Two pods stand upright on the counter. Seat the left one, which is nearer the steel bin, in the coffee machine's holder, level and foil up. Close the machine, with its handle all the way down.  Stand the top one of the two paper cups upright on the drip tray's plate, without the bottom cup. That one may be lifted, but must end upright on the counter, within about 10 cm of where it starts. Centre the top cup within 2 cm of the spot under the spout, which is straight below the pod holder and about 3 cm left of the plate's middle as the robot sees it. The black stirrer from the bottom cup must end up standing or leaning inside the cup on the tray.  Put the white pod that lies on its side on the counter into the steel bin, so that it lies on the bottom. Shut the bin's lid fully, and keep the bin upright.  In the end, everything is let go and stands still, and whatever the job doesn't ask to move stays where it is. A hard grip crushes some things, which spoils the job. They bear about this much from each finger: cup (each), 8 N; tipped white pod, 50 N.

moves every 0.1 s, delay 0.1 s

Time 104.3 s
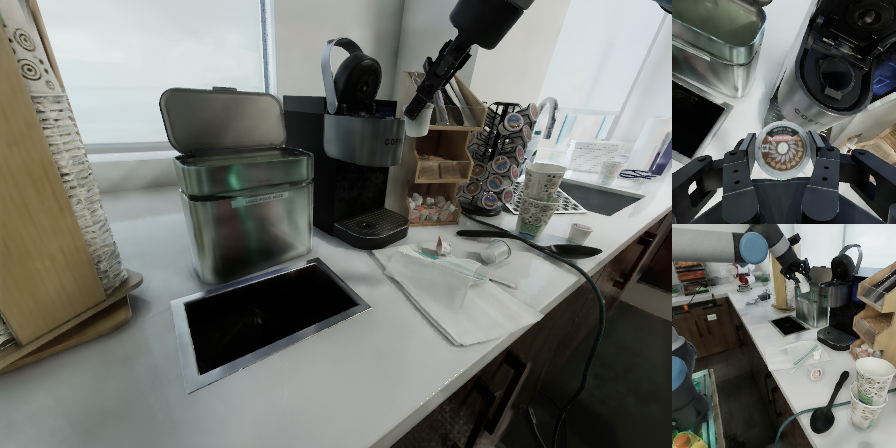C525 R531505375464581546554478581045

R508481520484529518490
R506486515487522514490
R504492510492514509490
R502496506495508505490
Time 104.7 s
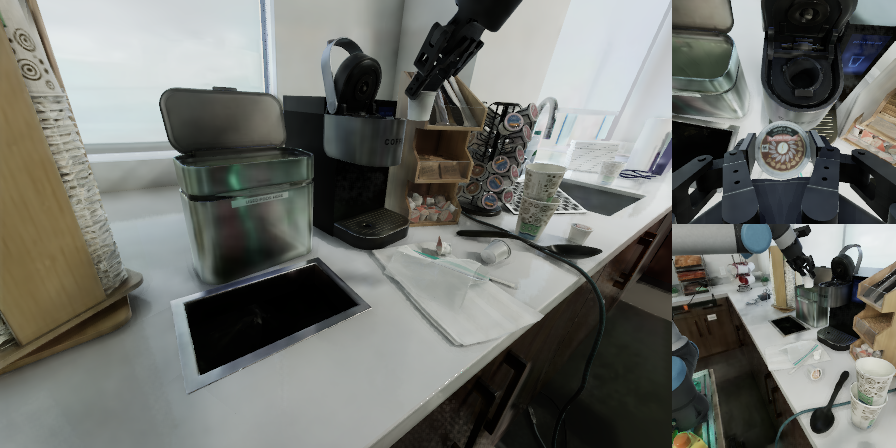C525 R533500380462582544573497568045

R501500504497504502490
R500501502
R500502501
R500503501
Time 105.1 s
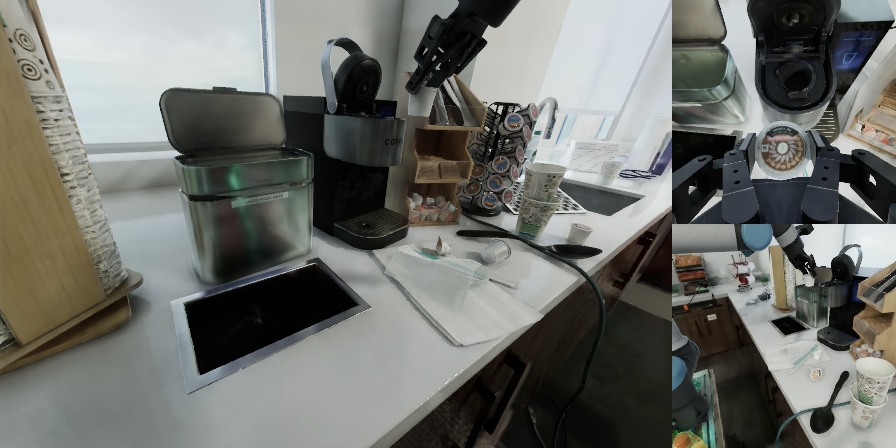C525 R534499381462582544575500566045

R500503501
R500502501
hold
hold
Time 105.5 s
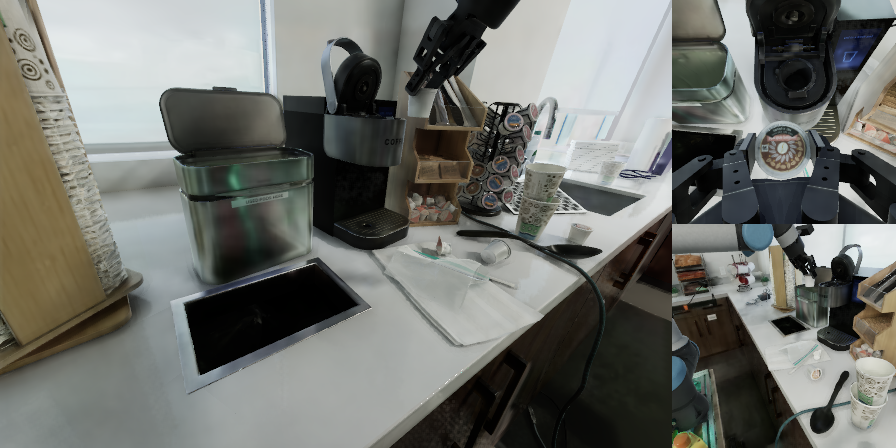C525 R533500381462582543576500566045

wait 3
R491498515
R472496549
R453498581
R448501588
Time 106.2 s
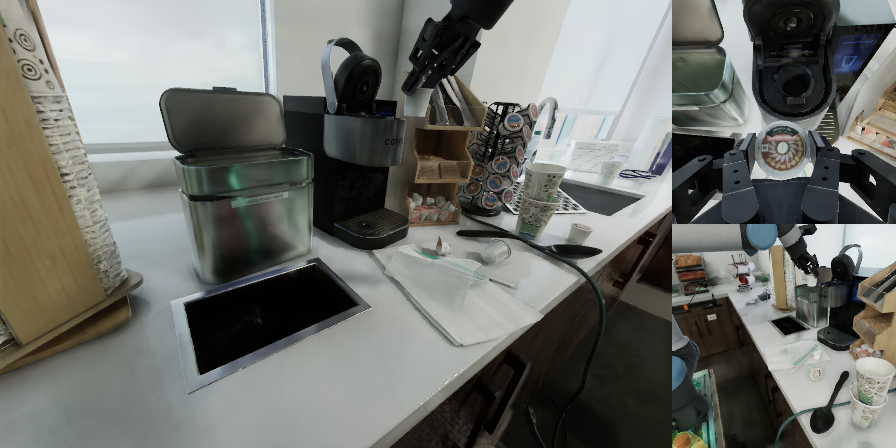C525 R530499387463582543576500566045

R458503571
R471504546
R484503525
R492502512
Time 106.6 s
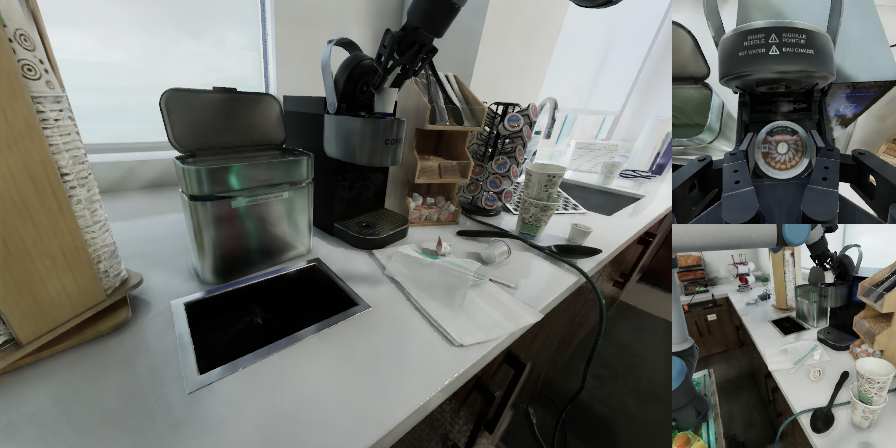C525 R521499404463582543576500566045

R496501505
R497501502
hold
hold
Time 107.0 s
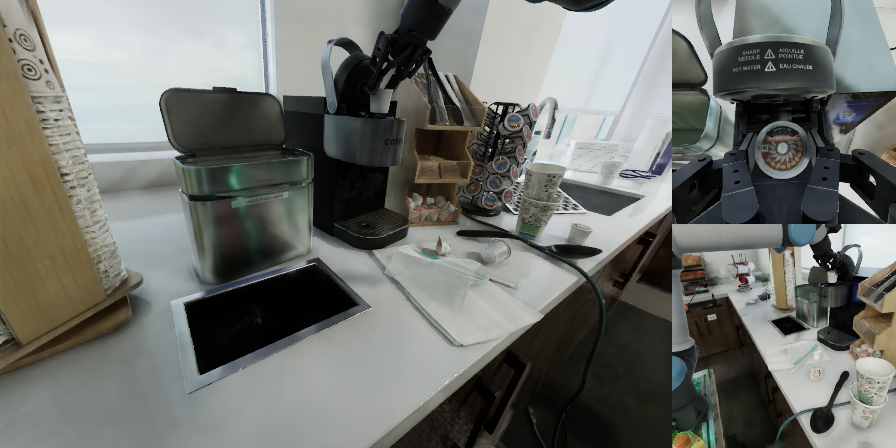C525 R520500405463582543576500566045

hold
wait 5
R501511499
R501530499
R501540499
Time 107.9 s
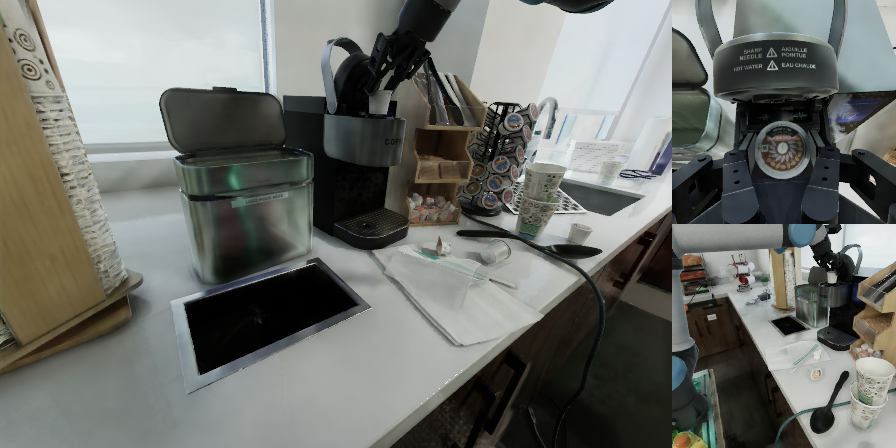C525 R519501405463582543576500566045

R501534500
R500525500
R500515501
R500508501
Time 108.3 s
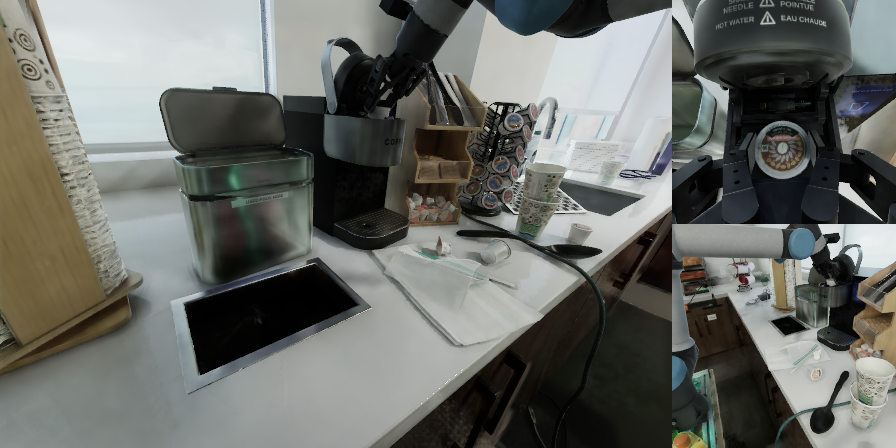C525 R519509405463582543576500566045

R500505501
R500503501
R500502501
hold
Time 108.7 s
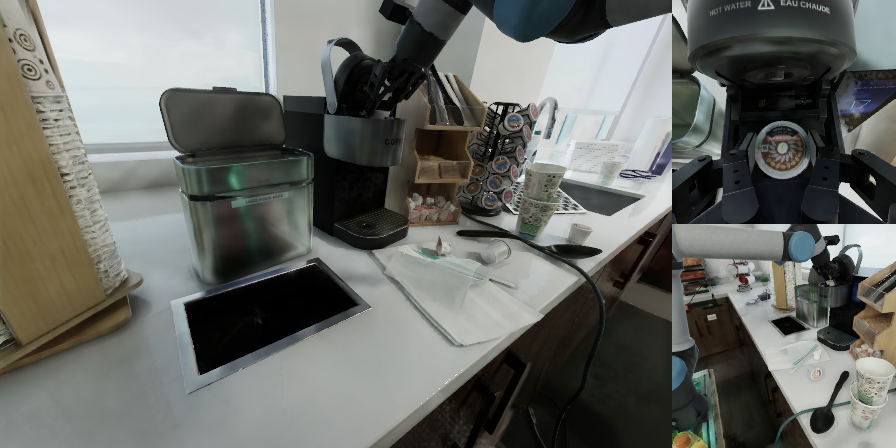C525 R519510405463582543576500566045

hold
hold
R500500500500500500517
R500499500500500500517
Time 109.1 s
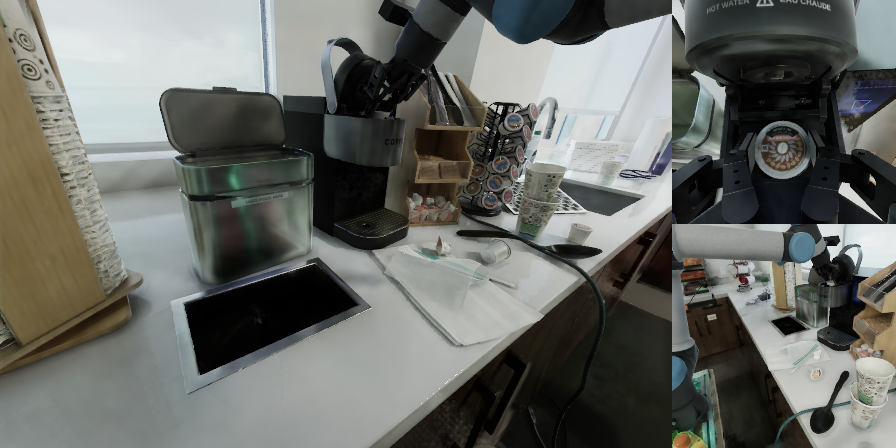C525 R519510405463582543576500566045

R500499500500500500517
R500499500500500500517
R500499500500500500512
hold
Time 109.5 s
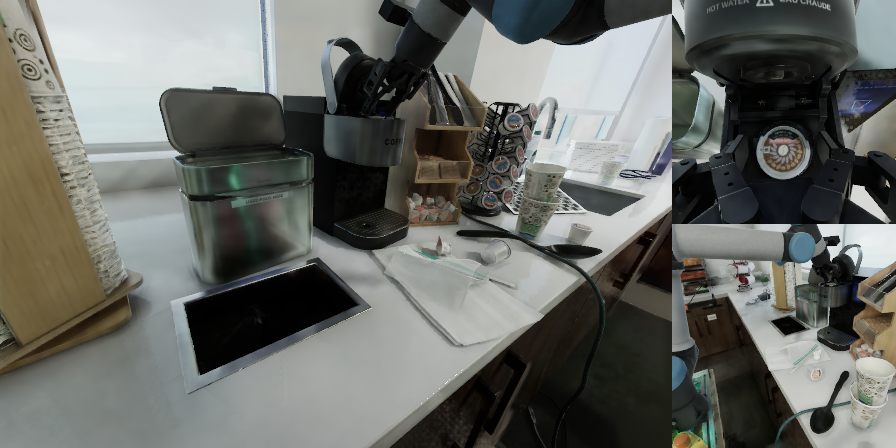C525 R519510405463582543576500566062

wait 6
R501488499
R501477499
R502455497
R503437496
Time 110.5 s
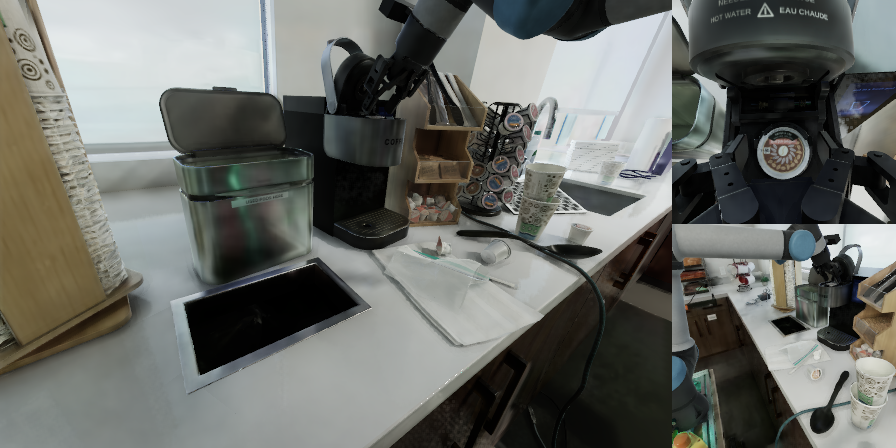C525 R519507405463582543576500566062

R504421495
R505412494
R504429495
R504428495
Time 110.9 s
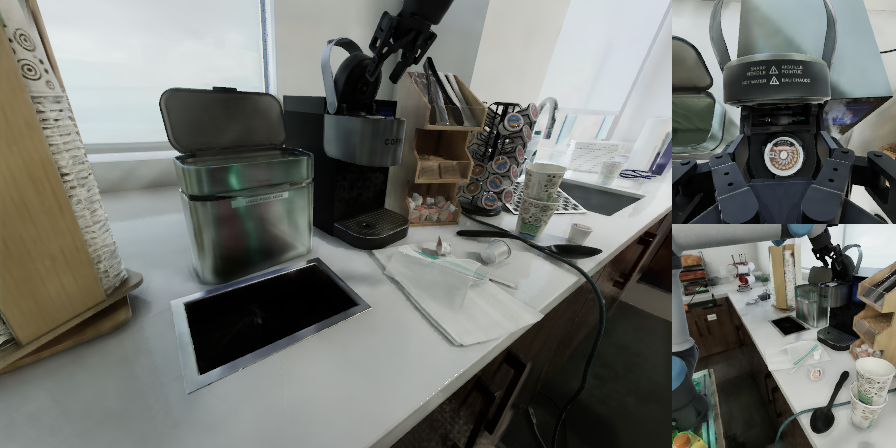C525 R520489404463582543576500565062

R504426494499500499500
R503429495
R503435495
R502453496
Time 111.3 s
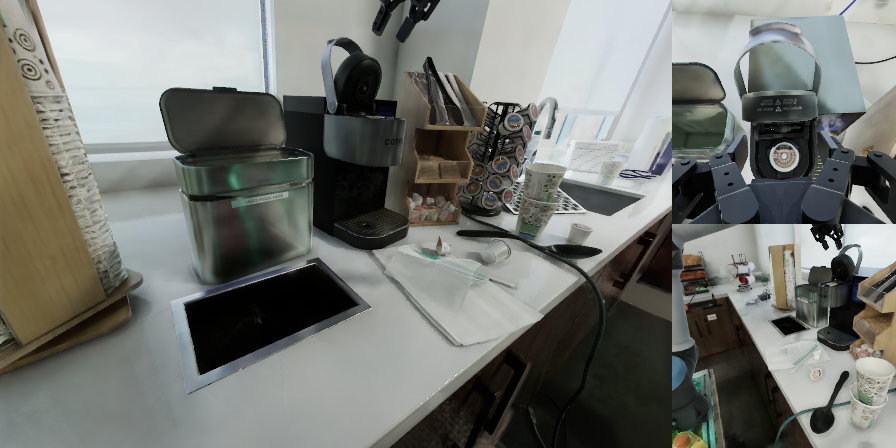C525 R521472403463583542576500565062

R501470498
R501484499
R500493500
R500498500
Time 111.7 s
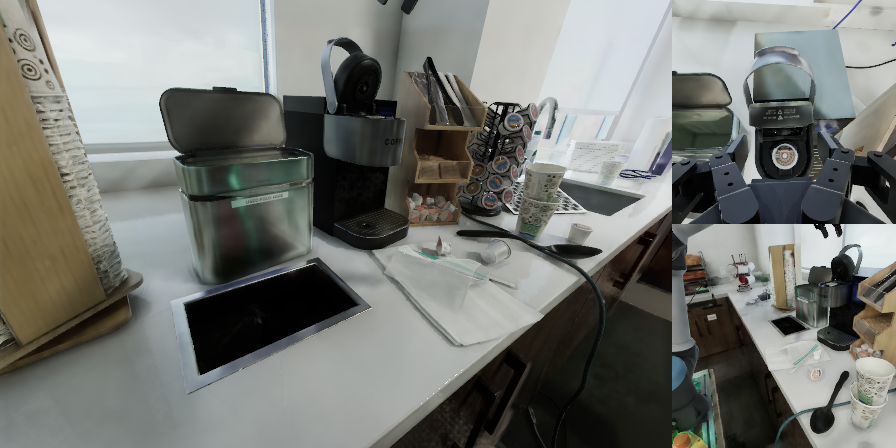C525 R521465403463583542576500565062

hold
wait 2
R494500507
R480498525502499501500
R460497549505498502500
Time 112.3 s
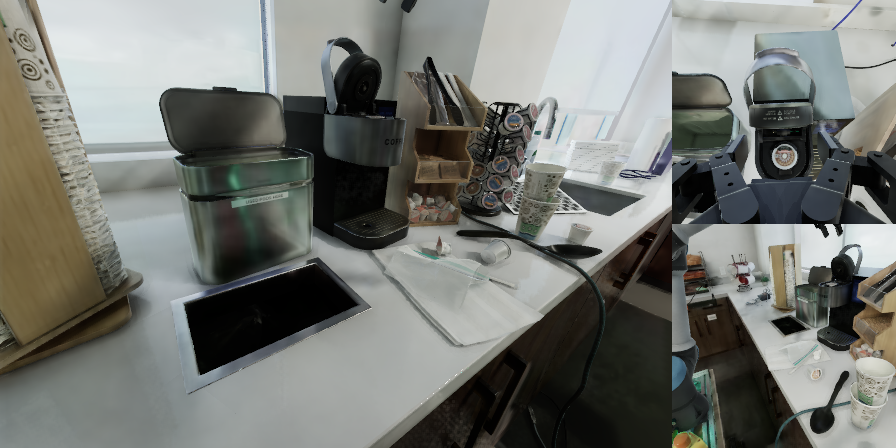C525 R521465404464583542576500566062

R441500569507497503500
R428505580509496504500
R427511578509496504500
R438513563507496503500
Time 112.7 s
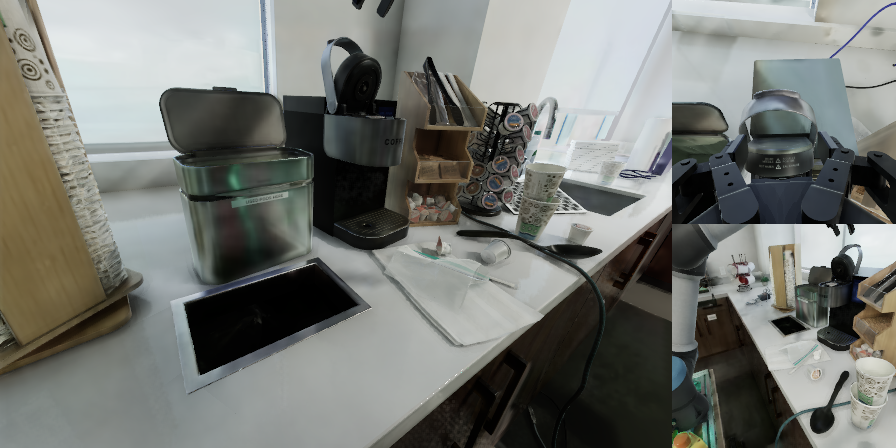C525 R507465421460580546574498567062

R457511542505497502500
R473508525503498501500
R485505512
R492503505
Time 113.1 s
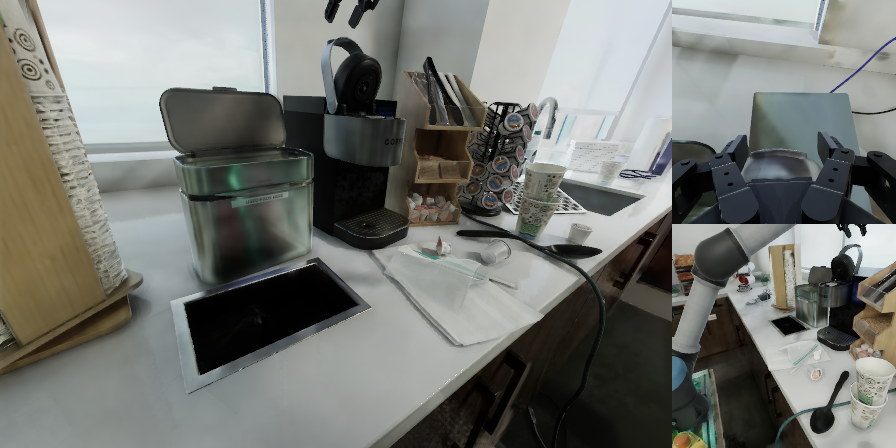C525 R497467431458577548572496569062

R496502502
R498501500
hold
hold
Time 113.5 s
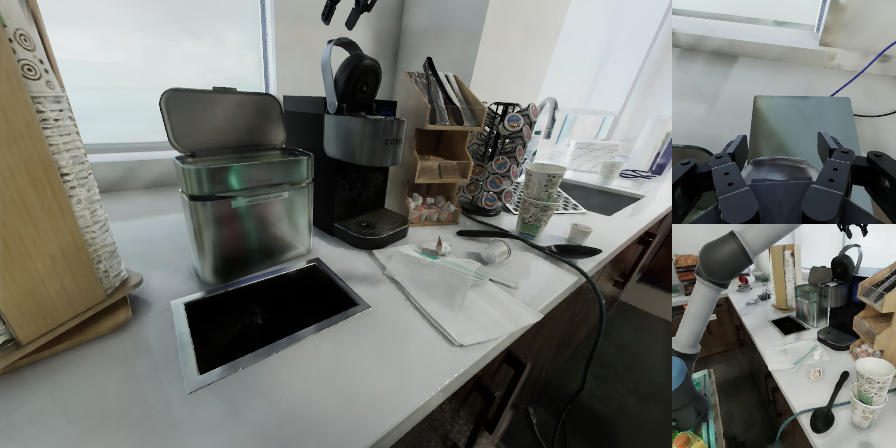C525 R496468431458577548572496569062

hold
R498504502500501501460
R495509505499502502460
R495511506499503502460
R494515508498503502490
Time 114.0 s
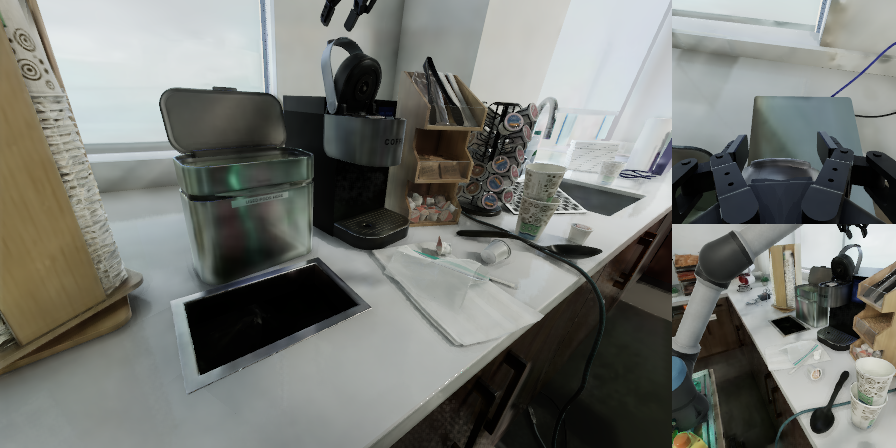C525 R495469432458577548573497569047

R493518508498504502460
R494517507498503502466
R499514501499503502478
R505510495500502502479
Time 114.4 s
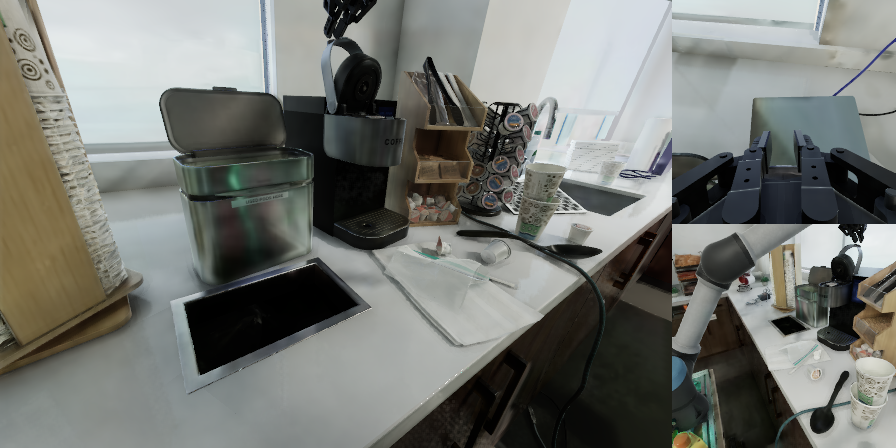C525 R494472434458577549575499567008

R508506492500502502492
R512500487
R514496485501501502500
R514494485
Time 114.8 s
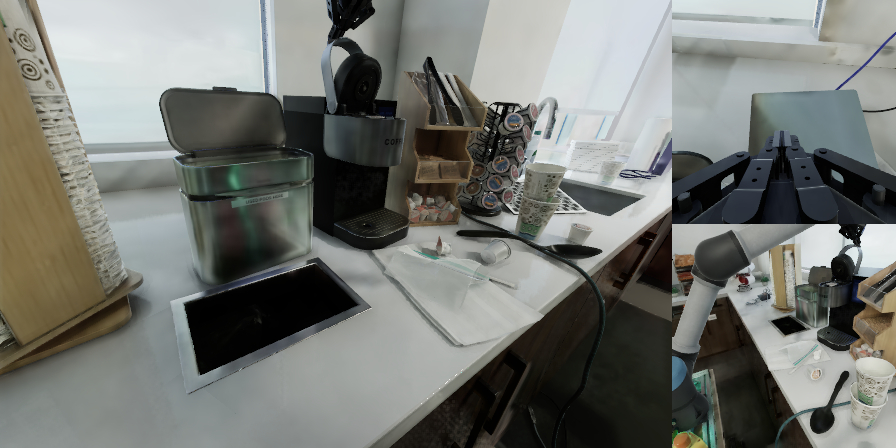C525 R495474432457576549575500566001

R515495484
R516496483501500502499
R514497484
R515498484
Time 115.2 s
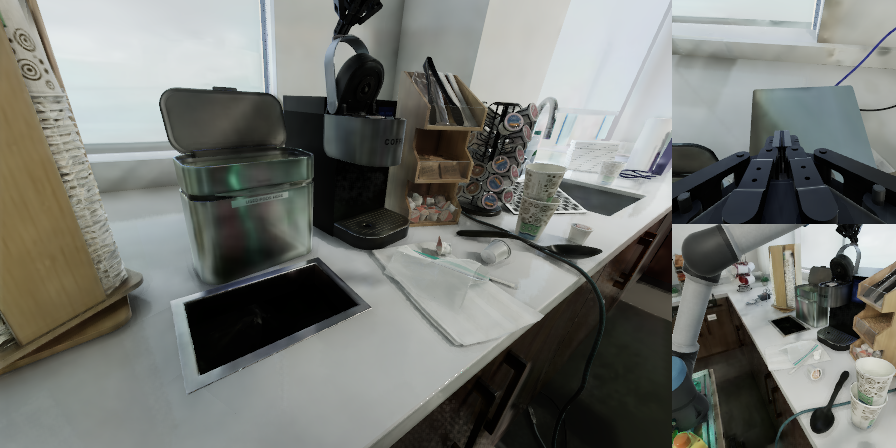C525 R499472428456575550576500566001

R516499483
R514500484
R515500483
R516501483
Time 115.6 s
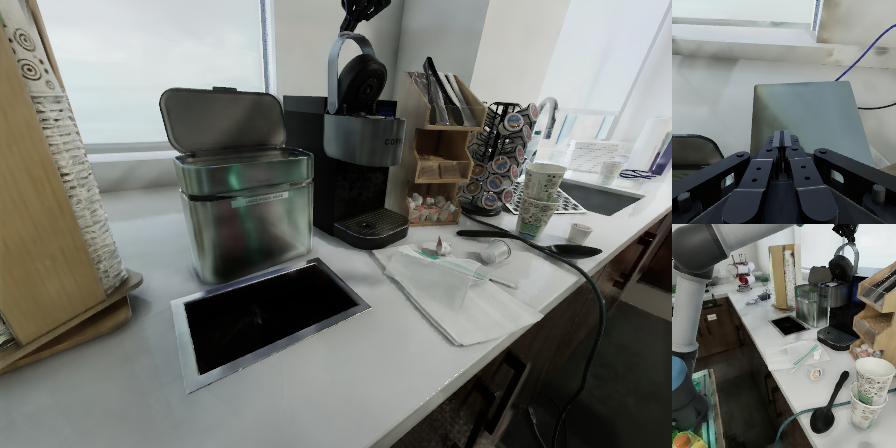C525 R502472424456574551575500566001

R514501484
R515502484
R515503483
R514503484
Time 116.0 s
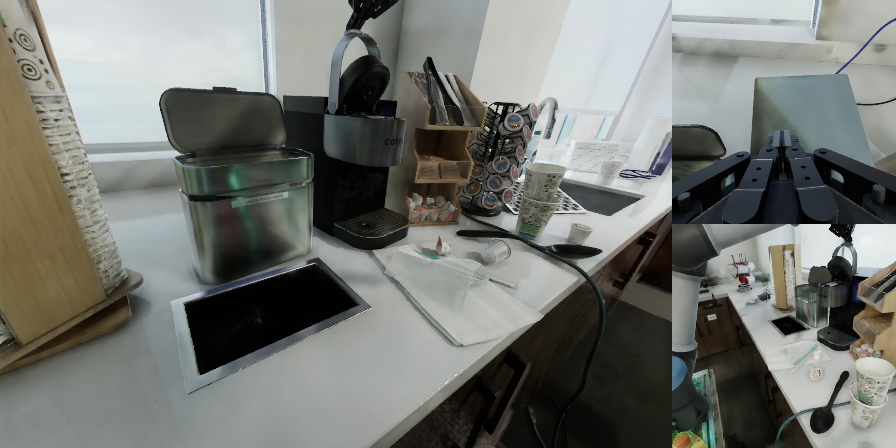C525 R505472421456574551575500566001

R515504484
R516504483
R515503484
R515503484
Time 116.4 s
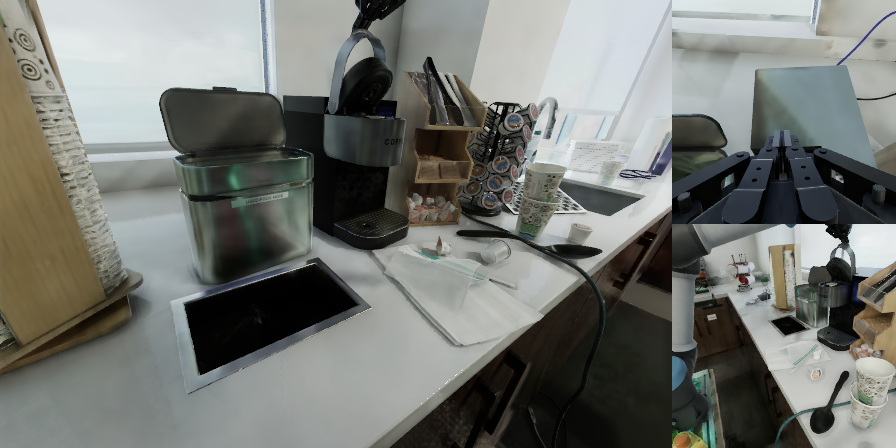C525 R508473417456574550575500566001

R516503483501500501499
R514503485
R515503484
R516504483502500502499
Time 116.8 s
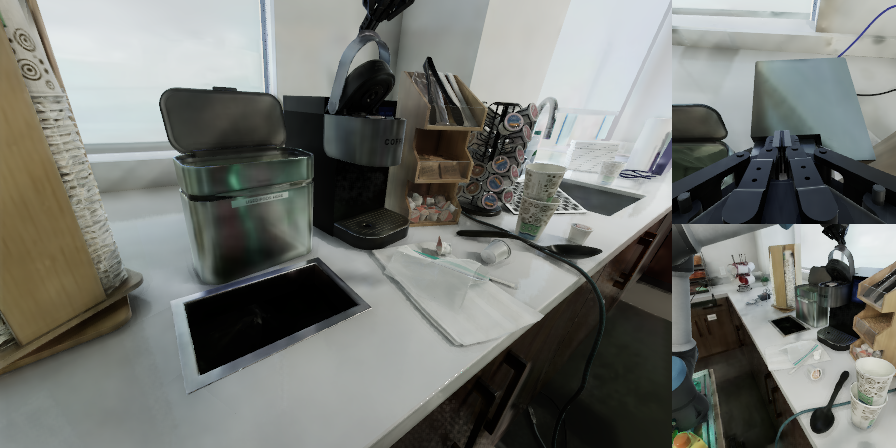C525 R511474413456574551575500566001

R514504485
R515504484503500502499
R515505484503500502499
R514504485503500502499
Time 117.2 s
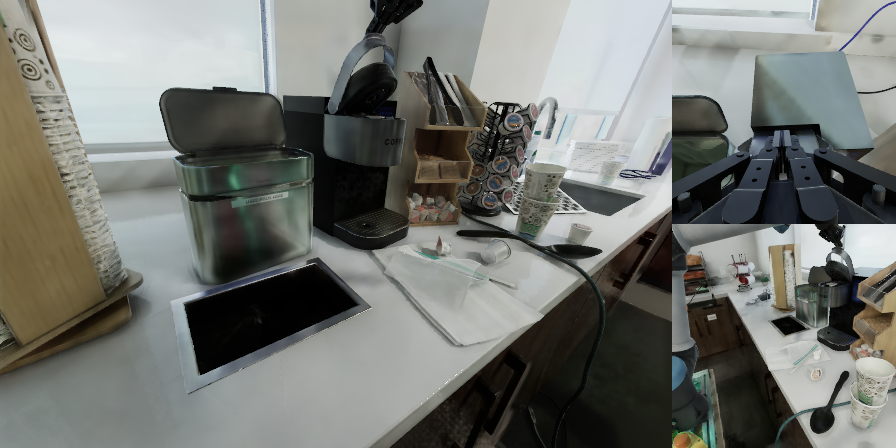C525 R514476410455573552575500566001

R514505485503500503499
R515506484503500503499
R513506486502500503499
R514507485502500503499
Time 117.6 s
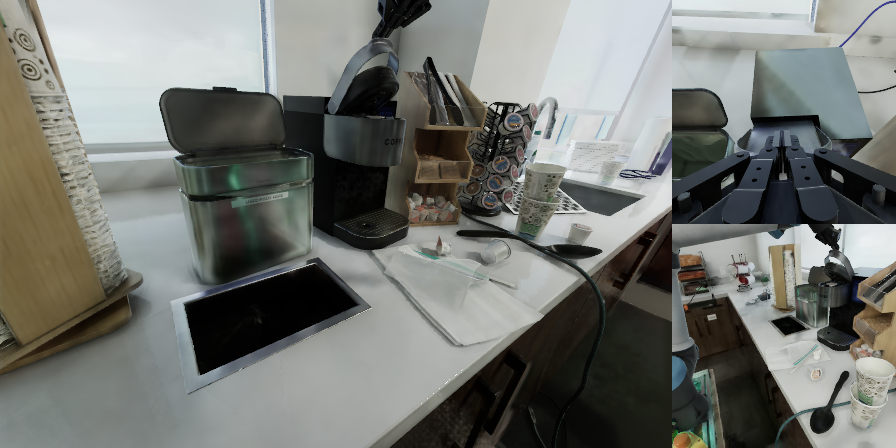C525 R517477406453570553575500566001

R514507485502500502499
R513507486502501502499
R513508486503501502499
R513509485503500503499
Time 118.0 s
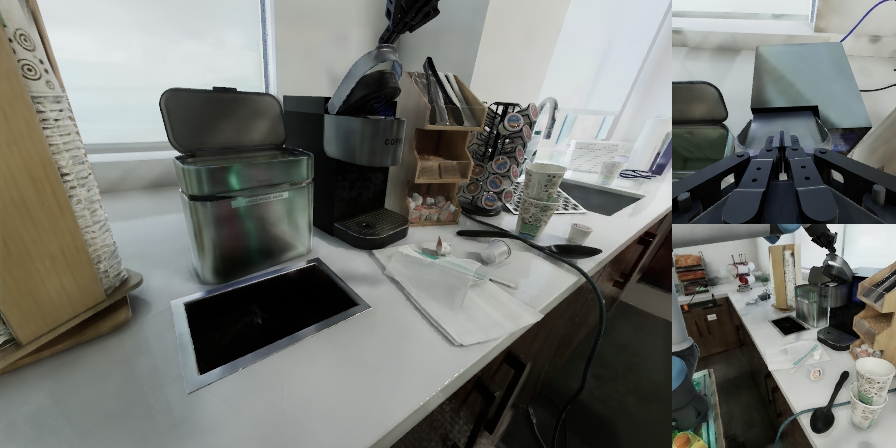C525 R520480403452569555575500566001

R512508487503500503499
R512509486503500503499
R513511486503500503499
R511510488503500502499
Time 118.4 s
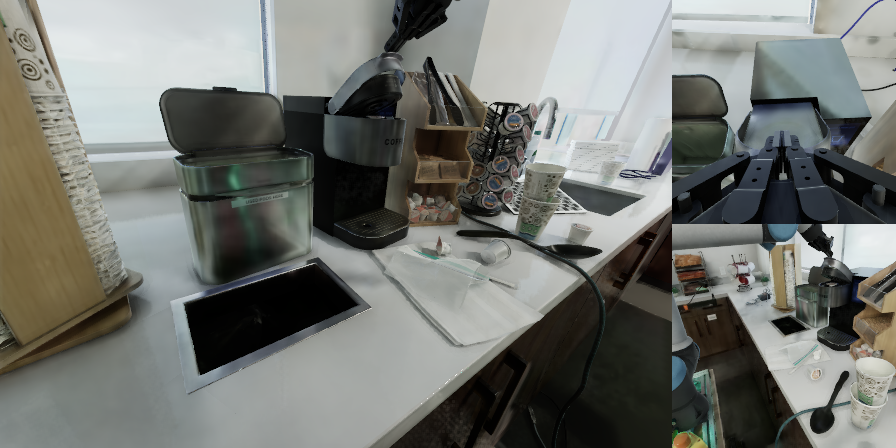C525 R523482400451567556575500566001

R511512488
R511513488
R510512489
R510514489
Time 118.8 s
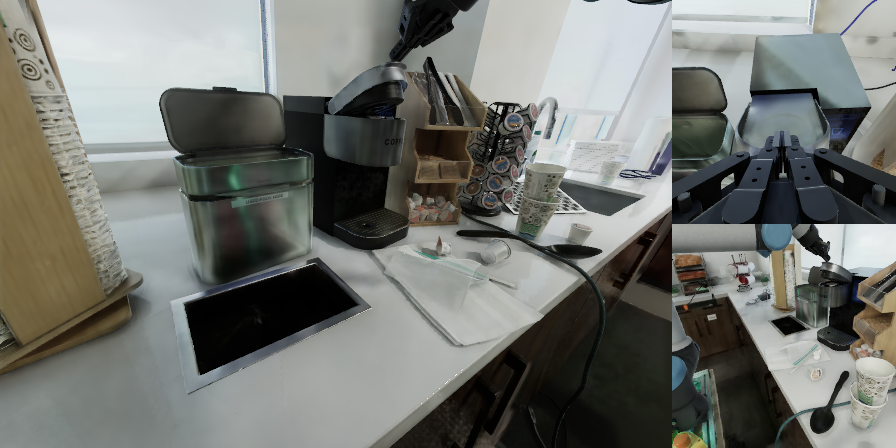C525 R525486397450565557575500566001

R510515490
R509514491
R508514491
R507513492
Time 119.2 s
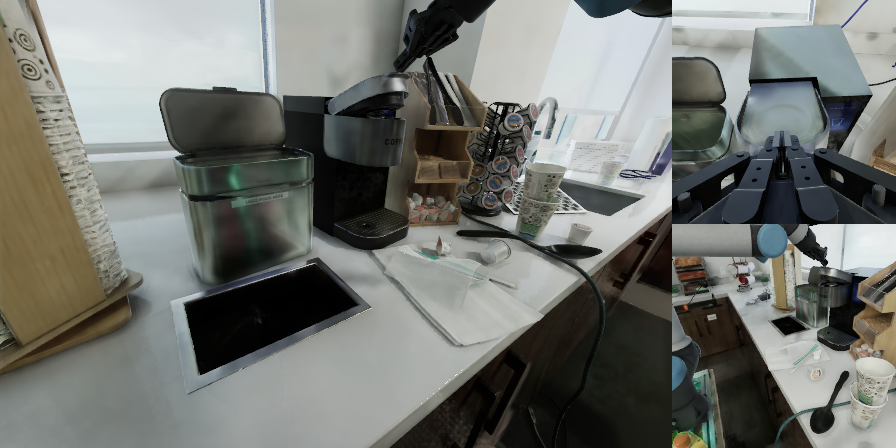C525 R527490395450565557575500566001

R507513493
R506512494
R506511494
R505510495
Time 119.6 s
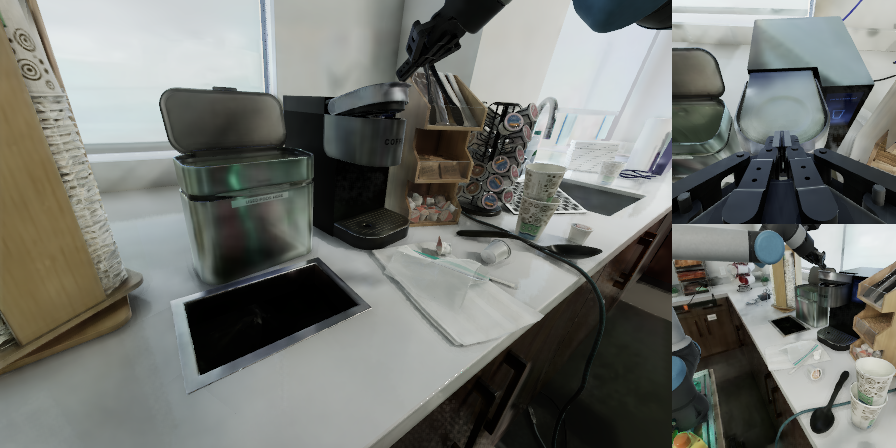C525 R528493394450565557575500566001

R504509495
R504508496
R504507496
R503506497
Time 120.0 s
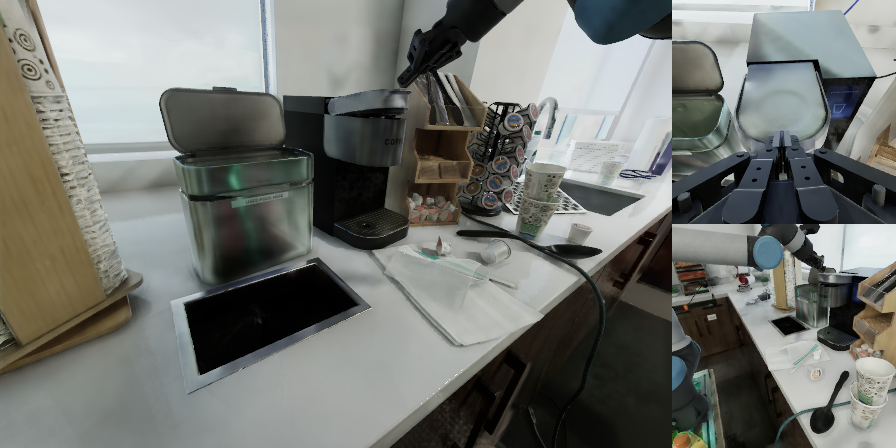C525 R529496393450565557575500566001

R503505497
R503504497
R503504498
R503504498
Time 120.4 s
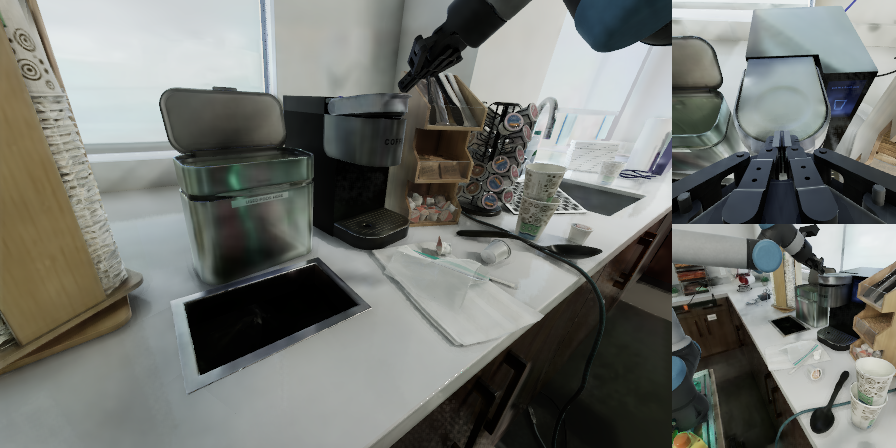C525 R529498393450565557575500566001

R503503498
R502503498
R502502498
R502502498
